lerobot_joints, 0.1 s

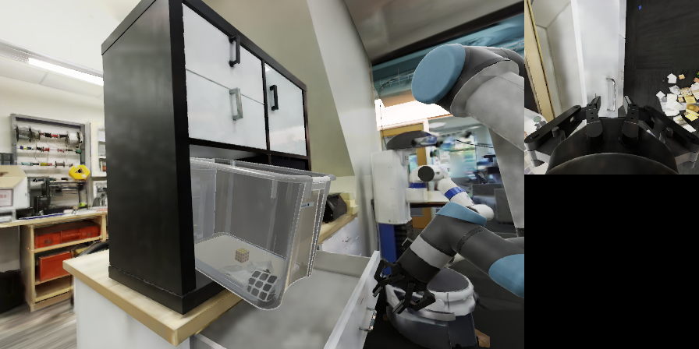R joints -226 -49 146 -214 -66 53, 462 -137 -55, 58 -2 -81, -81 4 -58, 46. Camera 398 527 281, 55 -83 4, -83 -55 -6
{"j1.pos": -225.6, "j2.pos": -49.3, "j3.pos": 146.3, "j4.pos": -214.4, "j5.pos": -66.3, "j6.pos": 52.9, "grip.pos": 55}

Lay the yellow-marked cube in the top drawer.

{"j1.pos": -226.4, "j2.pos": -53.9, "j3.pos": 148.0, "j4.pos": -211.4, "j5.pos": -65.9, "j6.pos": 52.1, "grip.pos": 55}
